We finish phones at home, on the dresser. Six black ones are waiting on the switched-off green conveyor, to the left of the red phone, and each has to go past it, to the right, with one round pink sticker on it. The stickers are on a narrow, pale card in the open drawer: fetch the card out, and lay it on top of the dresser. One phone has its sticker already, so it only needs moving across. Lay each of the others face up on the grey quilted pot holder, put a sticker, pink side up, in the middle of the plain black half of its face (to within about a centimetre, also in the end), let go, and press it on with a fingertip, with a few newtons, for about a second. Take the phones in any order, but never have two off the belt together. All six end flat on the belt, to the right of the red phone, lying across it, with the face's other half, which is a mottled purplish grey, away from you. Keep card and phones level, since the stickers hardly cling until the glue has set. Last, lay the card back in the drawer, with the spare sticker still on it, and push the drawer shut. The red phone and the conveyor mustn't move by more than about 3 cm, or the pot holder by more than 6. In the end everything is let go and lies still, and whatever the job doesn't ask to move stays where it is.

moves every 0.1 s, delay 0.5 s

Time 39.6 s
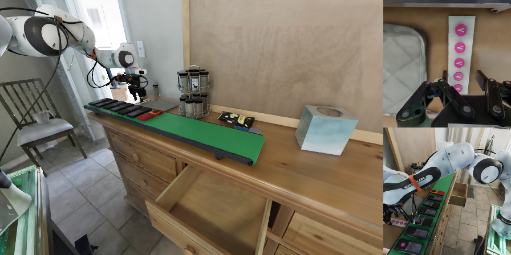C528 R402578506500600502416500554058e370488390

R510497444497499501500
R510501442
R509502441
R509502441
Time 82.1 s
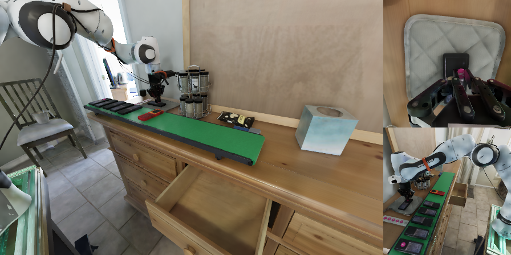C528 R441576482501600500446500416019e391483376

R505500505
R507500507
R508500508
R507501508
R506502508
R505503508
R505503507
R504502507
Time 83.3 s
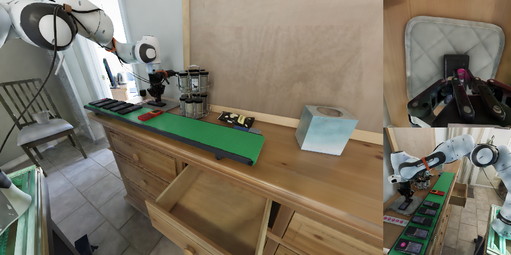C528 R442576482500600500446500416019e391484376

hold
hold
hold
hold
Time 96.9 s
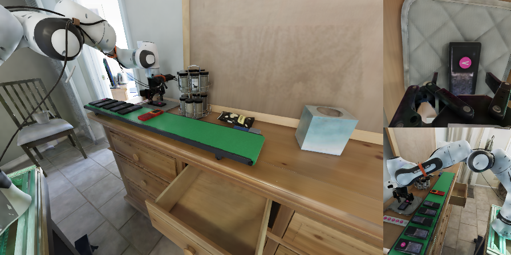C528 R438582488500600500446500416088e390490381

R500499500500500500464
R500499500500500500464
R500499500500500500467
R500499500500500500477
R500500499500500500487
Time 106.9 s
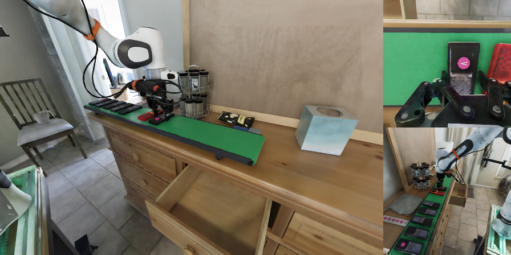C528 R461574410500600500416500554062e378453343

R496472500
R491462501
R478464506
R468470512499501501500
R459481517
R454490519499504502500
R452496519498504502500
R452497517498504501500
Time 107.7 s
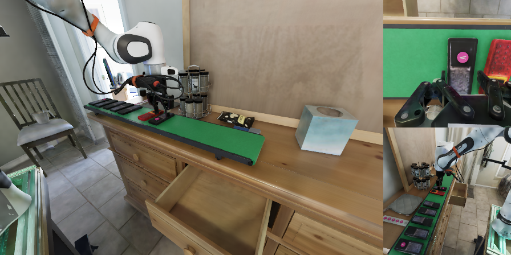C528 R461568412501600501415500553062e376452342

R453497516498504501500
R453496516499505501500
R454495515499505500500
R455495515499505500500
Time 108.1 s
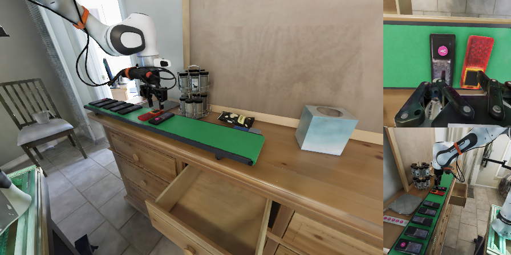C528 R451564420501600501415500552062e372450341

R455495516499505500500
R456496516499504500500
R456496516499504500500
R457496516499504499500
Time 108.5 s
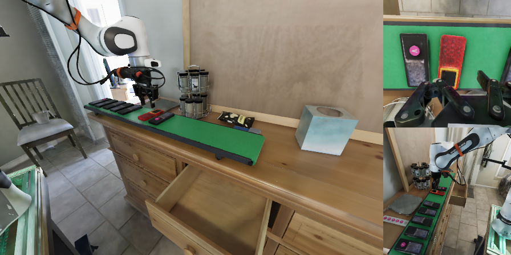C528 R439564427500600501415499553062e369449342

R459497514499505499500
R463497512499505499500
R470497508499504499500
R477502503499504499500
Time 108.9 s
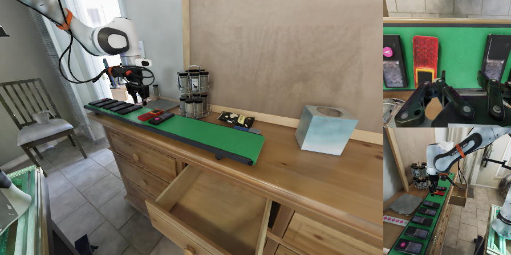C528 R428564435499600501416499554062e366449343

R483506500498504499500
R487508498498504499500
R489509499499503498500
R492508499499503498500
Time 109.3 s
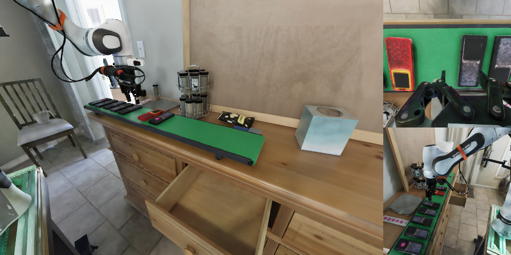C528 R417563441499600501417498555062e365449344

R494509498499503498505
R496510498499503498505
R497512497499502498500
R498512497499502498500
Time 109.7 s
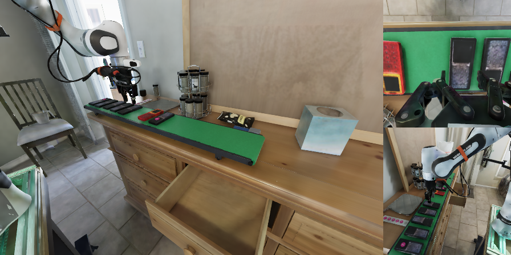C528 R413565442498600501417498556062e364449345

R498509497499502498500
R498506497499502498500
R498503497499502498500
R498502497499502498500
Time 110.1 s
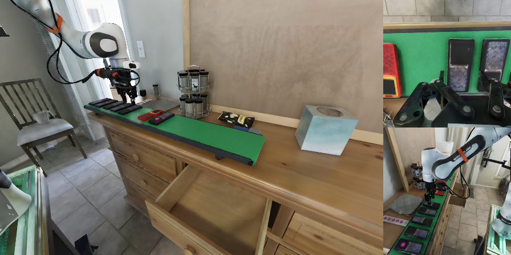C528 R412567442498600501418498557067e364449345

R498501497499502497500
R498501497499502497500
R498501497499502498500
R499500497
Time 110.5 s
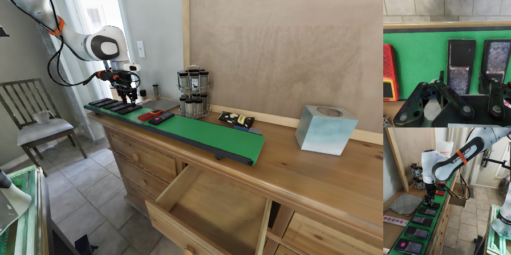C528 R412569442498600501418498557067e365449346

R501499496
R502498497
R502498497
R500498498
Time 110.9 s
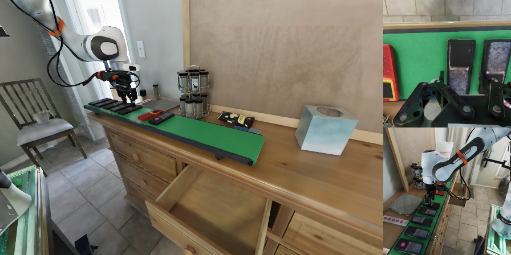C528 R411569443499600500418499557067e365449346

R499498499
hold
hold
hold
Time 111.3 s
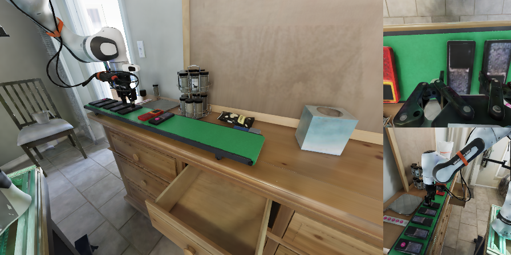C528 R412570442500600500419500558067e364449346

hold
hold
R501504500
R501506501
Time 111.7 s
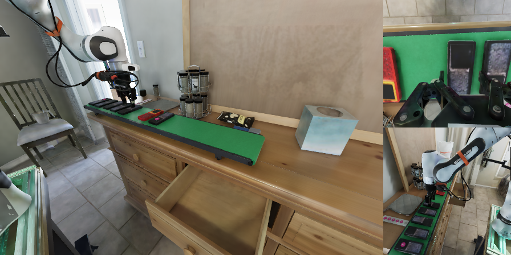C528 R412569442500600500419500558067e364449346

R501509501
R501510502
R502511502
R502512503
R502512504
R502512504
R502510504
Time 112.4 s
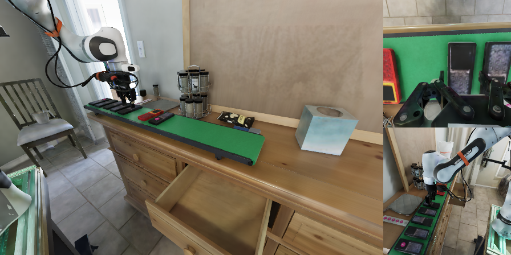C528 R411570441500600500419500558067e364449346

R502508504
R502506504
R502505505
R502504504
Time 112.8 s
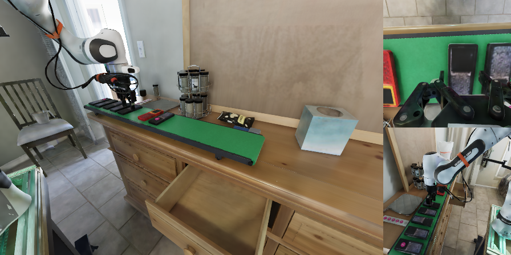C528 R411572441500600500419500558067e364449346

R502503504
R502501504
R502500504
R502499503
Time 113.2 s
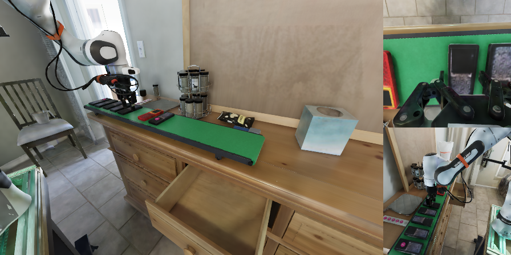C528 R411573441500600500419500558067e365450347

R501499502
hold
hold
hold
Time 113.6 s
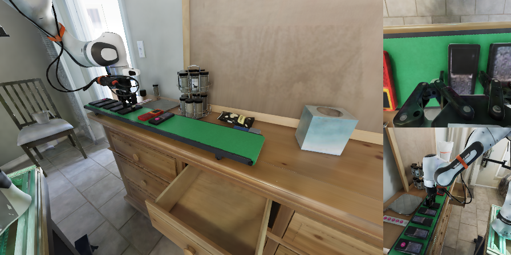C528 R412574441500600500419500558067e366450348

R499499498
R499499498
R499499498
R499499498
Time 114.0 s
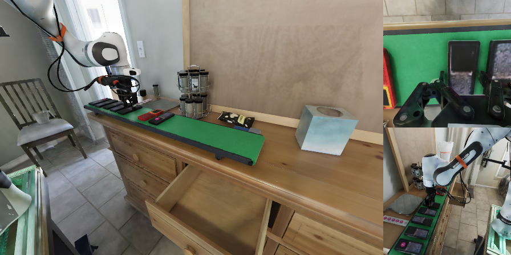C528 R412574442500600500419500558067e366450348

R499499498
R499499498
R499499498500501500460
R499499499500501500460
R500499499500501500460
R500499499500500500460
R500499499500500500460
R500499499500500500460
R500499499500500500460
hold
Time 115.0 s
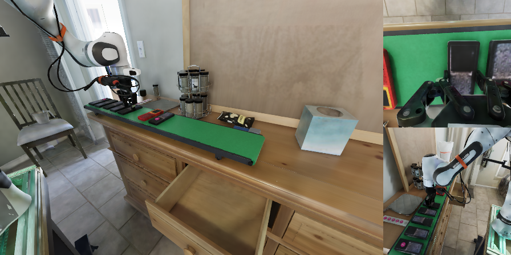C528 R412574442500600500419500559053e366450348

hold
hold
hold
R499490500
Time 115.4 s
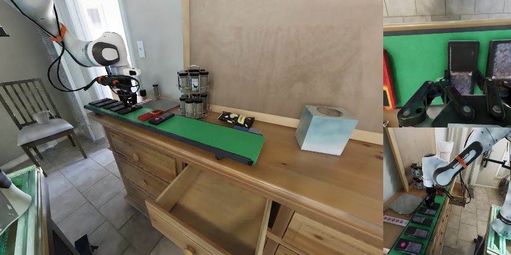C528 R412574442500600500419500559053e366450348

R499482500
R502471506
R505464513
R511472525
R515483536501498501490
R519496543
R522505549
R525511552499497501490
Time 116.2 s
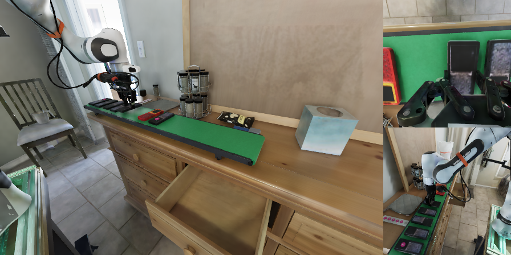C528 R413568442500600499419501559053e365450347

R526512554499497501490
R526512554
R526510554
R527509554500498501490
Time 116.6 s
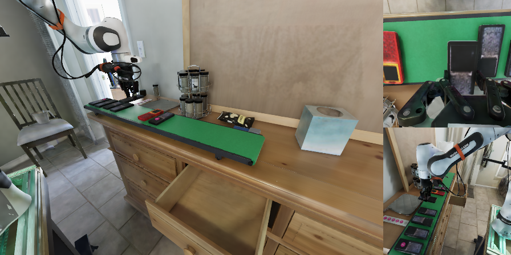C528 R416561449501600501419500558053e366451349

R527509555
R527512554500498501490
R526516553
R522526545500497501490
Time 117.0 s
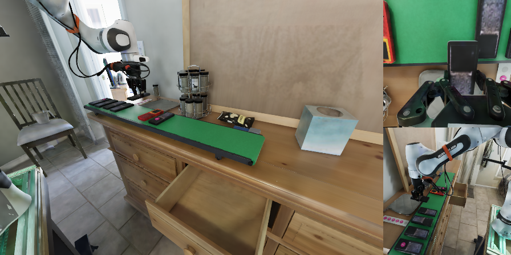C528 R422561464501600500418500557053e373458360

R519533537
R514531527
R510530518
R507526512
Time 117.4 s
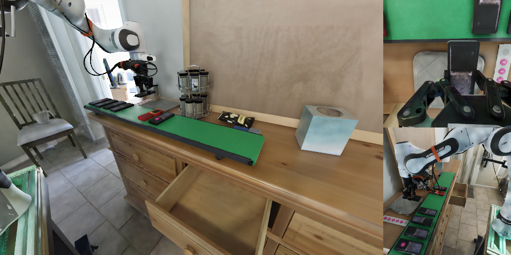C528 R427561475501600500417500556053e378466368

R506524508
R505521507
R505518507
R505517508
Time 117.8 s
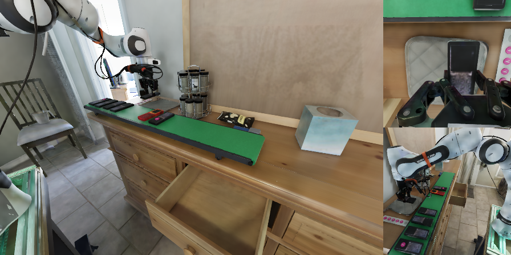C528 R431568483500600500417500555053e381475376

R505517508
R505518508502498499490
R505520508502498499490
R505519508502498499490
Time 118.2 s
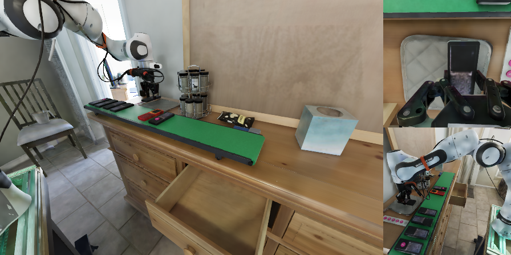C528 R431573484499600498417500555053e383478378

R505517508503498500490
R505514508503498500490
R505511507503498500490
R505510507503498500490
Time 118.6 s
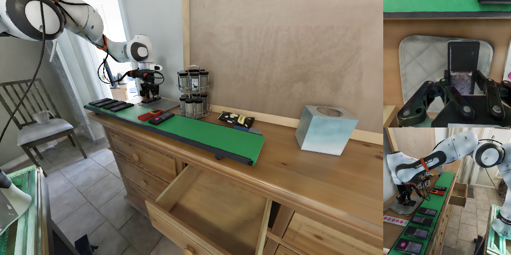C528 R431575484499600498417501555053e383479378

R505510507503498500490
R505510507503498500490
R504509505
R502507503
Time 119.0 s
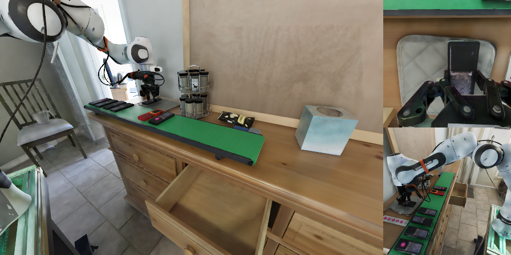C528 R431576484500600498417501555053e383480379

R501504502
hold
R500498501
R499497501
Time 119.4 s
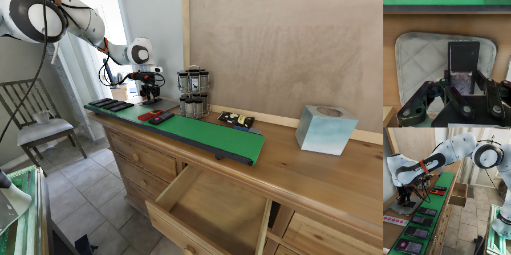C528 R432578485500600499416501554053e383481379

R498498501
R498498500
R497499500
R497499500
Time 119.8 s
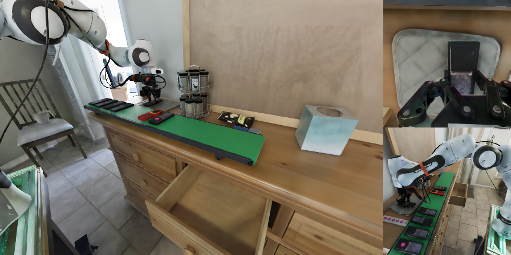C528 R433579486500600500415500553053e384482380

R497499500
R498499500
hold
hold
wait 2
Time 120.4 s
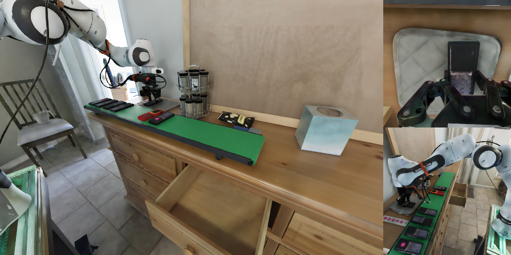C528 R433579486500600500416500554053e384482380

R499503499
R499506499
R500509499
R500512499
R500511499
R500508500
R501506501
R501504501
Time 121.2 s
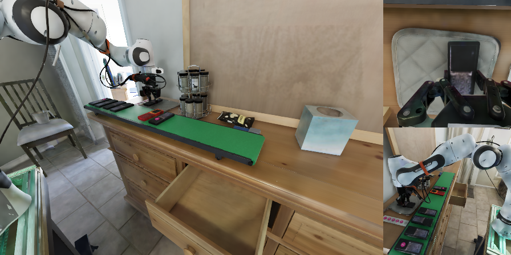C528 R432579486500600501416499554053e384482380

R501504501500500499515
R501504501500500499515
R501504501500500499515
R501503501500500499509
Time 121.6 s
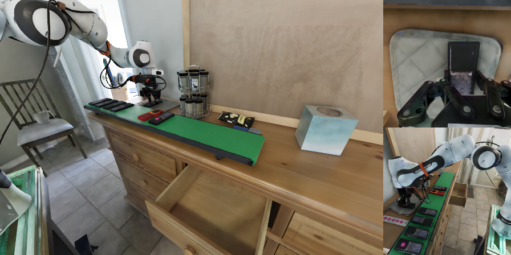C528 R432581486499600500416499554053e384482380

R501502501
R501501501
hold
hold
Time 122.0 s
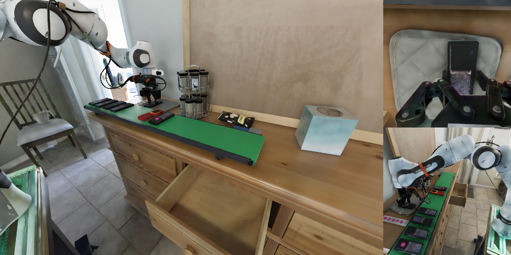C528 R432581485499600500416499554068e384482380

hold
hold
hold
R501492500
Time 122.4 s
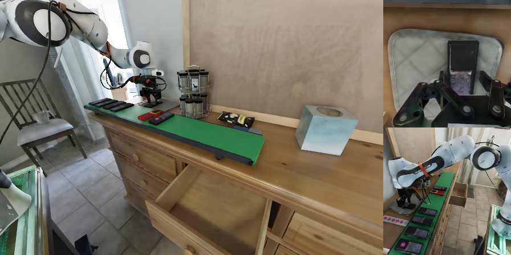C528 R432582486499600500416499554069e384483380

R501485499
R496475500
R489467500
R476472501
R465479501
R457488501497502501500
R453494500497502501500
R453497498497503501500
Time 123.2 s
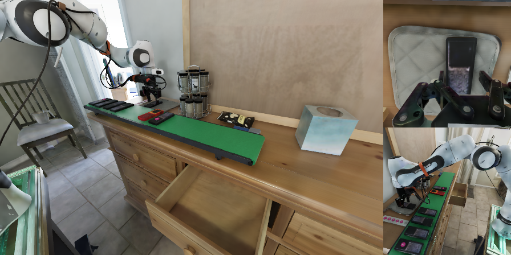C528 R432578488500600502415499553069e383482380

R454496497497503501500
R456495497498503501500
R456494497498502500500
R459495497
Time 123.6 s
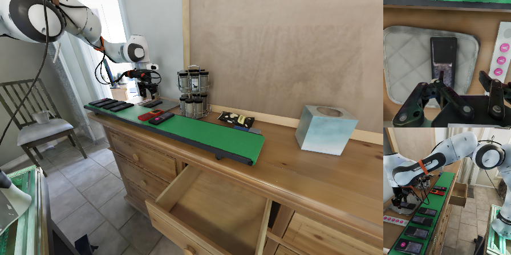C528 R422574492501600502415499552069e379480381

R463496497
R470496496
R479501494499503499500
R487504493499503499500
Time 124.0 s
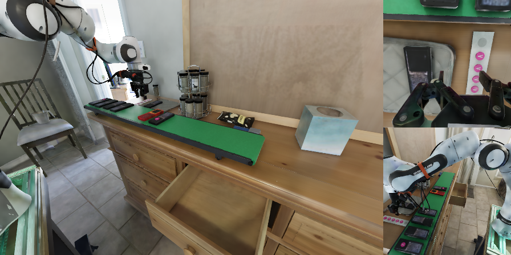C528 R408574495499600501415499552069e375478382

R491507492
R493507493
R495505493
R496505494500502499466
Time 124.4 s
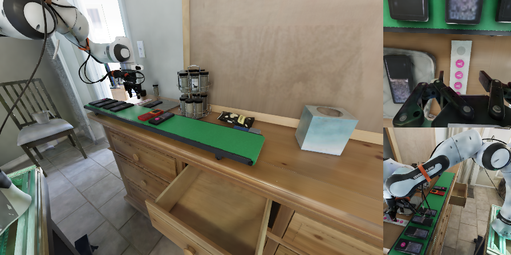C528 R398575496499600500415499552069e372478382

R498506494500502499466
R498507494500502499469
R499507494500502499478
R499505495499502499488
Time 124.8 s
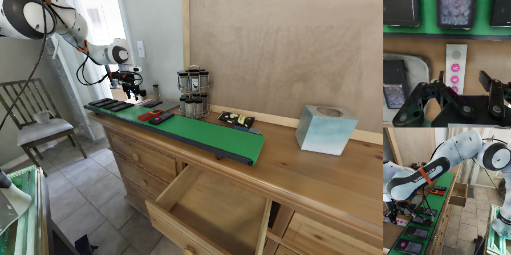C528 R396577496499600500415499552069e371477383

R500502495
R500501496
R500500496
R500500496
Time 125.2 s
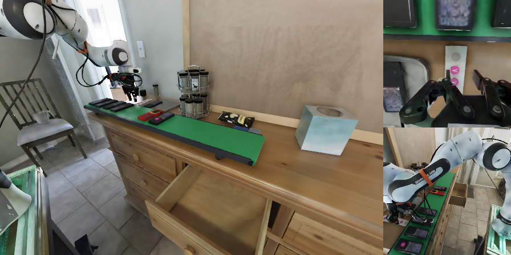C528 R396579496499600500415499552041e371477383

R499500496
R498500496
R498499497
R499499498
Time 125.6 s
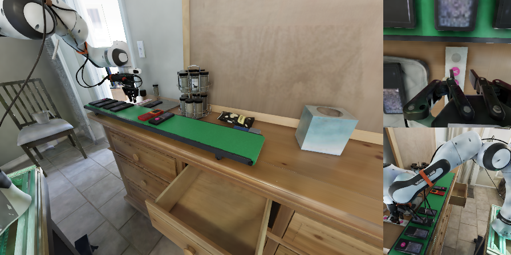C528 R396580495500600500415500552034e371478383

R500498498
R500498498
R500498498
R500498498
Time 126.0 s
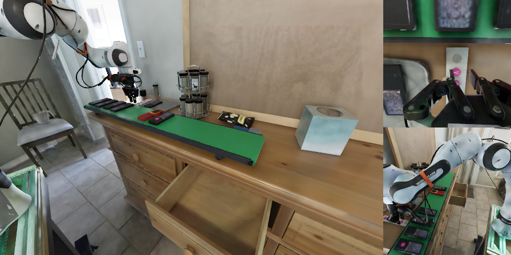C528 R396580495500600499416501554034e371477383

R500498498
R500499498
hold
hold
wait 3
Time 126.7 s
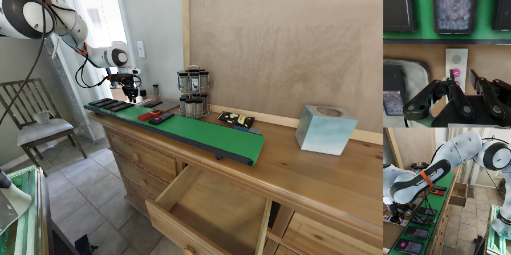C528 R395580495500600499416501554034e371477382

R503500502
R506500502
R509500502
R509500503
R507500503
R504500504
R502500505
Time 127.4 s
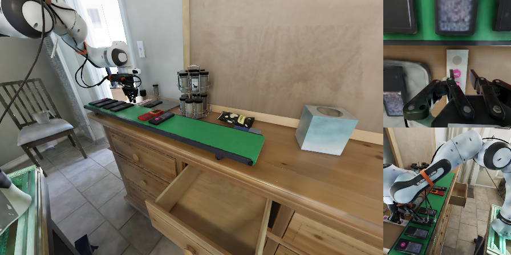C528 R396580494500600499416501554034e371477382

R502500505
R502500505
R502500505
R501500504
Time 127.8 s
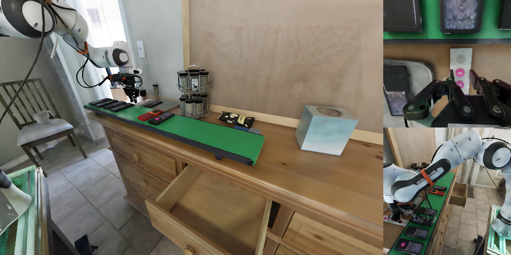C528 R398580493500600499416501555034e372477382

R501501504
R501503503
R500503502
R500503501
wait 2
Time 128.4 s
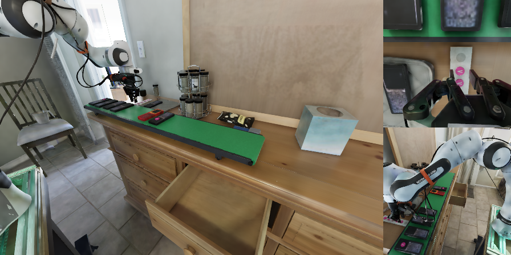C528 R398579494500600500416500554034e372477382

hold
R499499499
hold
hold
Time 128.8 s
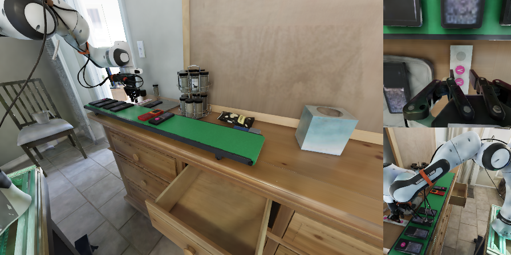C528 R398580495500600500416500554034e372478383

hold
hold
R499502498
R499505498
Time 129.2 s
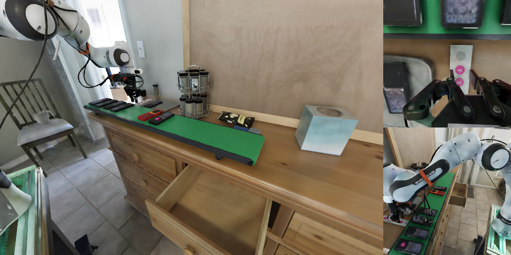C528 R398580495500600499416500554034e372478383

R499507498
R499509497
R500510498
R500510498
R500510499
R501509500
R501507500
R501505501
R501504501
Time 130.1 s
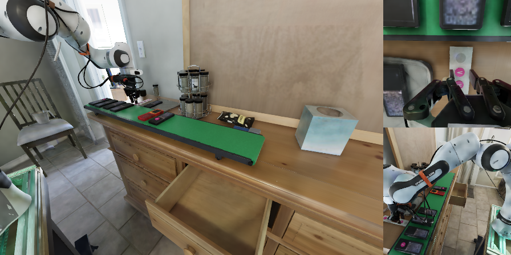C528 R398582495500600498415501553034e372479383

R501503501
R501503501
R501503501
R501502499
